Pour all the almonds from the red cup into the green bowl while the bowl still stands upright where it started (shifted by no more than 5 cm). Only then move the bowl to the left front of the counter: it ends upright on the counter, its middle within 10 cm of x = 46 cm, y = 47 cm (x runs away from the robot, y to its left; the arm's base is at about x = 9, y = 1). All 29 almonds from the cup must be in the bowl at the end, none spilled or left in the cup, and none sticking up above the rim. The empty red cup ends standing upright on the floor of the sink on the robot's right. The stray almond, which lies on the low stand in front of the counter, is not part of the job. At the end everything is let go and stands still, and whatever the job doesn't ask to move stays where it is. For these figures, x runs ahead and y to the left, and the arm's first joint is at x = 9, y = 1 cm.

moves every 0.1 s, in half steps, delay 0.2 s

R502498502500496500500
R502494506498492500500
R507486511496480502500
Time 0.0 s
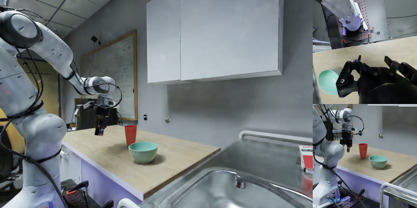C502 R418554462490596474442516580088e376446379

R512480519494470502500
R520468528490456503500
R525458536488446503500
R530452546486436505500
R530448552484430505500
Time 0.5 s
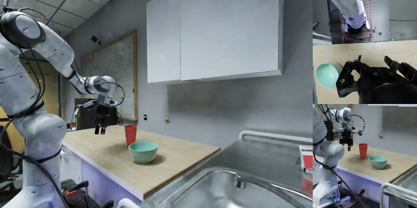C502 R420551465494595471429517568088e379446382

R532448556482428505500
R535450559482426505500
R535452559482426505500
R535454561482426505500
R535456559482426505500
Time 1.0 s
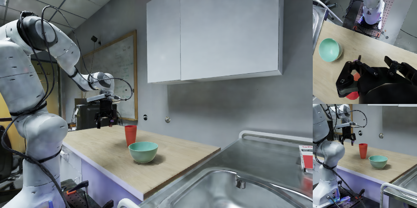C502 R424544473505593464408518534088e384444389

R537458559482426505500
R537460559482426505500
R537462559482426505500
R537466559482426505500
R537468557482426503500
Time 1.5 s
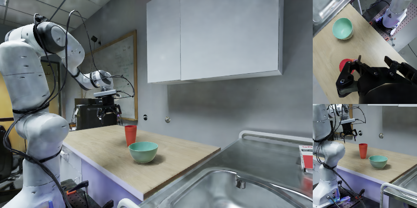C502 R431537484521590463403516483088e389444397

R537472557482426503500
R537476557484426503500
R537484559486426505500
R537490559486424505500
R537494557488428505500
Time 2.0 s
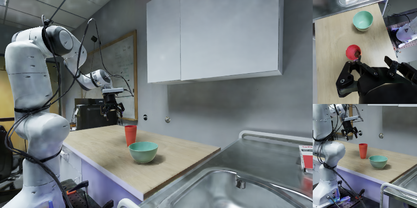C502 R436533491534588466418510444088e391444401

R534498553488430503500
R532502544490440503500
R527504534492448503500
R522506524494460500500
R519504517496470500500
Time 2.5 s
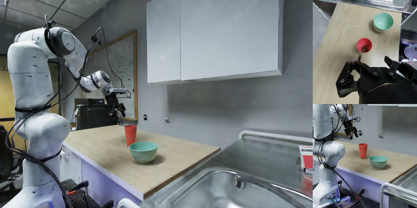C502 R441533500543587475447502415088e392445402

R515502511498480498500
R511500507500486498500
R508500505502490498500
R508498505502492498500
R508498503502494498500
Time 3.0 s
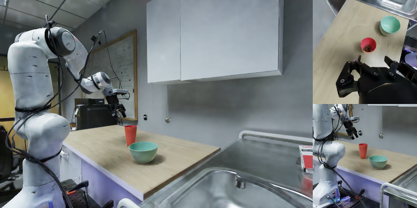C502 R443534502545587479459499409088e392445402

R506496502
R504496500
R502496498
R500496498
R500498496
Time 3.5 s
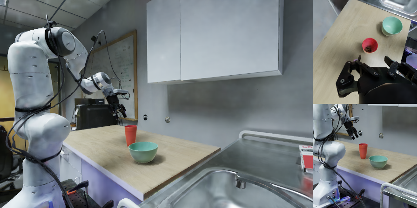C502 R444534503546587481462499408088e392445402

hold
hold
hold
hold
hold
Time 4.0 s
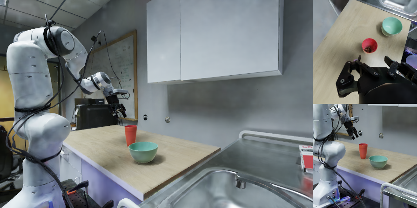C502 R444534502546586481462500407088e392445401

hold
R500510502
R502518502
R506546502
R510570503
R524594500
R536608497
R549596490
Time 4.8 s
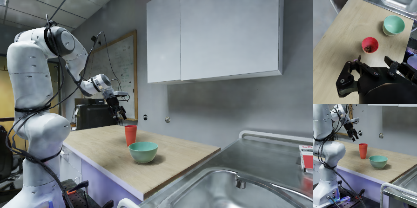C502 R445541502547587482464500407088e393445402

R557580485502506500500
R557552485502506500500
R555532486502506500500
R545518488
R539512491
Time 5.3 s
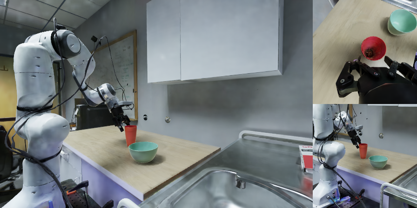C502 R454554499546587481464499407088e396445406

R530508496
R526506496
R518506501
R512506501
R510506501500500500460
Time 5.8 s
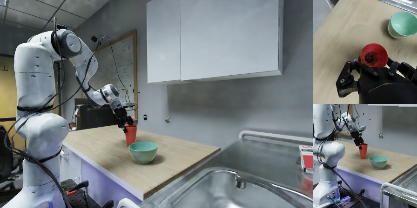C502 R459555496546587481462500407088e397445406

R510506501500500500460
R510506501500502500460
R510504501500502500460
R508504501500502500460
R506504502500502500460
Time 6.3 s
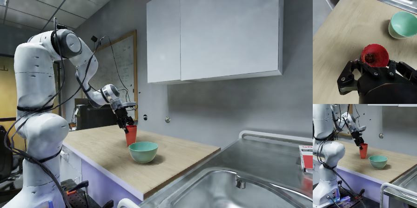C502 R460555496546587481462500407080e398445406

R506496502
R504488502
R502466504
R500444504
R498436504
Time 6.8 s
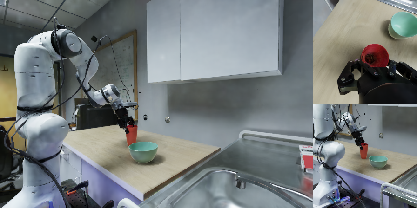C502 R461555496546587481462501408080e398445406

R496436500
R490452497
R488470495496502504490
R486482495496502504490
R486486497496504504490
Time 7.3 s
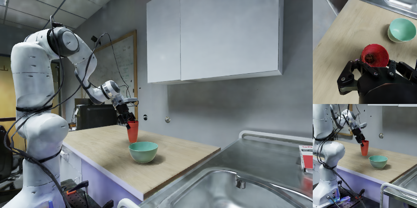C502 R463548497548586483463502407080e396445404

R486488497496504504490
R486488497496504504490
R488488499
R492490501
R496494500
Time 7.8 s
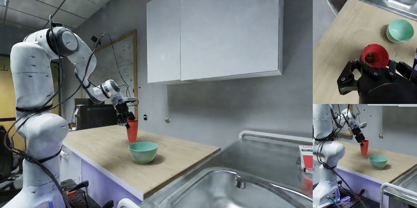C502 R462547497547586482463501407080e396445403

hold
hold
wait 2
R500500496504502504490
R499502492506502506490
R503500484515504513490
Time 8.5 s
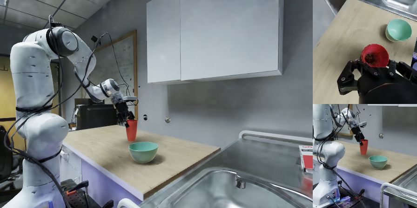C502 R461546497546587481462500408080e395445403

R506502475524506518490
R513502457536510527490
R517502440545514533490
R522500422551516536490
R525498410555518538490
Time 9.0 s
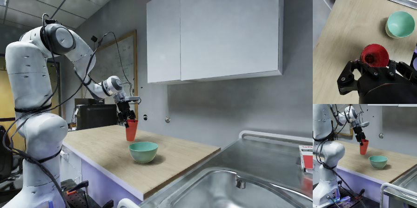C502 R461546494534593488457504410080e394444398

R524498402559518539490
R524498398559520539490
R524502400559520539490
R521504406559520539490
R517508416559520541490
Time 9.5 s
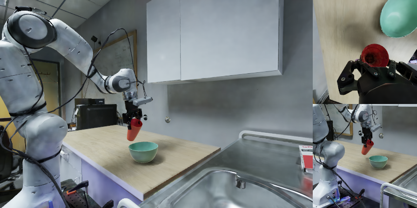C502 R468545477507598517442518421079e389445381

R518510426559520541490
R515512439557520542490
R512512449556520544490
R507510467554518546490
R504508480554518546490
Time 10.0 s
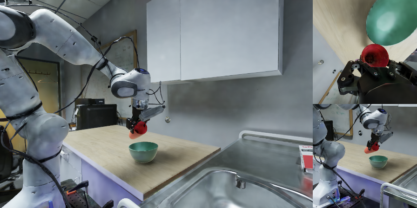C502 R475545460486584553425526439079e390448366

R505506492549516542490
R510506495543516539490
R514506497537512535490
R518508497531512534490
R520510494526510530490
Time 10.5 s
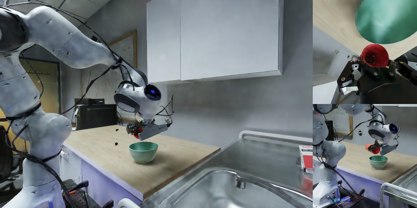C502 R476544456475554580412523458079e397450359

R519512492524510528490
R517512491522508526490
R515512491522508526490
R515510489522508526490
R515510489522508526490
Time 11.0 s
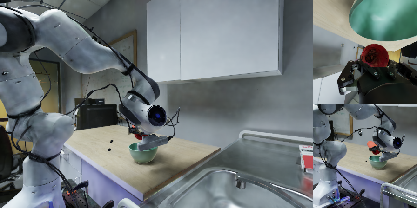C502 R478543455474530592406514469079e405451359

R513508487520508525490
R513508487520508525490
R509506491516506521490
R506506494513504517490
R502506498509502511490
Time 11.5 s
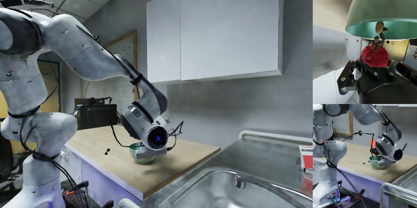C502 R481542453477510597403504477079e413453358

R500506500505500508490
R500508500500498506490
R498510502
R498512502496498504490
R498512500496498504490
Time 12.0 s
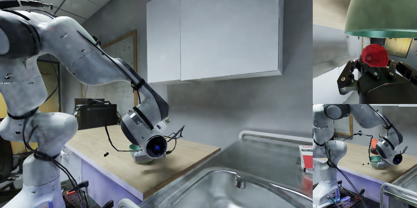C502 R481542452479504598402502479079e415456355

R500508498
R500506498
R500506498
R500504498
R500504498
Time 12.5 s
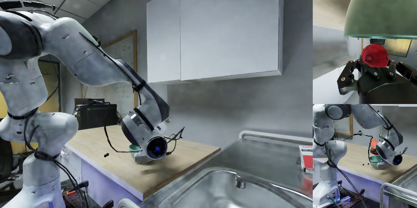C502 R481542453478504598402501478079e416456355

R498506498
R498504498
R498504498
hold
hold
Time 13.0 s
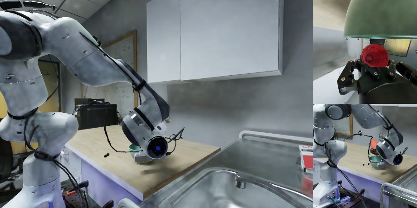C502 R481543452478505597403500478079e416456355

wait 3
R504498498496500498490
R506496496492498497490
R517492487481496491490
R526490478473496486490
R549488460456494481490
R566492445446494476490
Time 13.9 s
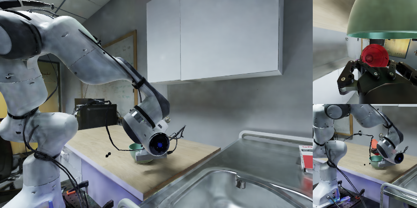C502 R482542451477509597403501477079e415455356

R590496425436492473490
R606500413432492471490
R617506405432492473490
R623510402434492473490
R625516402434490475490
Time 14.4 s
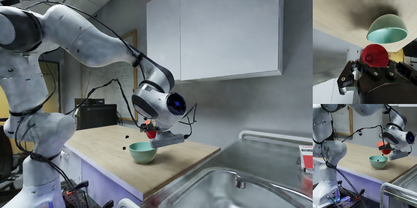C502 R500539437478548585405510470079e411450367

R625518402434488475490
R625514404436488475490
R631510405442490475490
R631512409450492476490
R633520411454492476490
